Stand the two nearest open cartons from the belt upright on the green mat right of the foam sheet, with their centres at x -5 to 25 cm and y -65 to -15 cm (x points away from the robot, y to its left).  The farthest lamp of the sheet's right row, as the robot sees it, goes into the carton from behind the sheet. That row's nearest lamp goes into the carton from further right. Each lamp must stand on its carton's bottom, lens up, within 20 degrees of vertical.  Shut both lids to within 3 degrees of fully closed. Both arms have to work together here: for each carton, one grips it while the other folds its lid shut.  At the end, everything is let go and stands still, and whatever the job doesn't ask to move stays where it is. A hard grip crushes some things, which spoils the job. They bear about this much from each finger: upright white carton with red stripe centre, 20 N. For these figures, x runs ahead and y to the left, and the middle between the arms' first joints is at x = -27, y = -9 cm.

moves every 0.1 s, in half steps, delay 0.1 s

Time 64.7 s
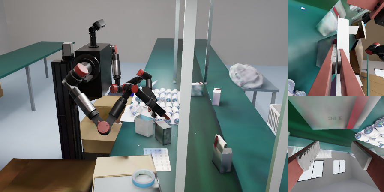C520 R532675646564571529458500591059e444668592 L507680678500556417452428450002e453671773

L503492486518524478500
L503492486518524478500
L503492486516524478500
L501492486516524476500
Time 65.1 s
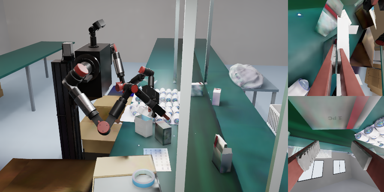C520 R532675646564571529458500591059e444668592 L507679675496567426433443453002e464665771

L499494492509512487519
L502496498502502498519
L500500500500500500511
hold
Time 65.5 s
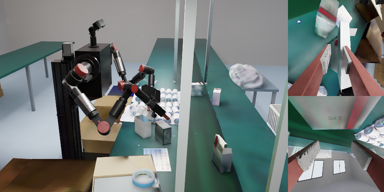C520 R532675646564571529458500591059e444668592 L507678674496570428427449455021e467662770

hold
hold
L501492508500500500540
L501482514500500500540
L502478516500500500540
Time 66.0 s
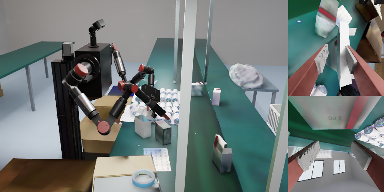C520 R532675646564571529458500591059e444668592 L507676675496570428427449455042e468662770

L502478518500500500528
L502478518500500500516
L502476518
L502478518
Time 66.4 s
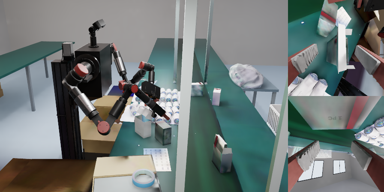C520 R532675646564571529458500591059e444668592 L507671679496570428427449455071e469661771

L502482516
L501490508
hold
hold
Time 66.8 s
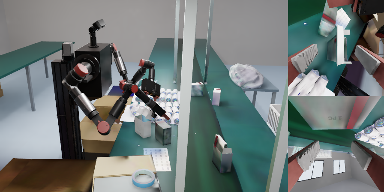C520 R532675646564571529458500591059e444668592 L507669681496570428426449455071e470661772

hold
L509508507498496496500e495510513
L533526531495484488500e480534544
L553544563492470479500e460560584
L549546587487464471500e440572619
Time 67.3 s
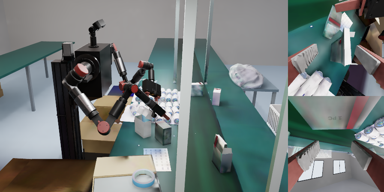C520 R532675646564571529458500591059e444668592 L514673687511566426428454448071e465667782

L526530602483468468500e422568641
L496506601481476468500e412552646
L471484585481486470500e413532634
L458474563484494478500e428514606
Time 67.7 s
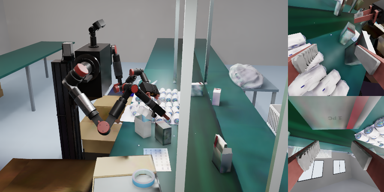C520 R532675646564571529458500591059e444668592 L516673707539549422428463441071e452678806

L468478537489498487500e455504567
L486492516495498494500e481500526
L496500502
hold
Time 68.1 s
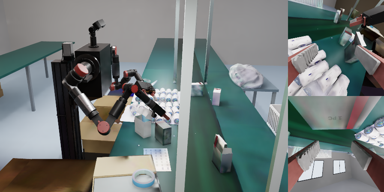C520 R532675646564571529458500591059e444668592 L511671712543543421427464441071e444679818

hold
hold
L499510494e491504495
L491536473501500492500e455514476
L475568448502502482500e407524451
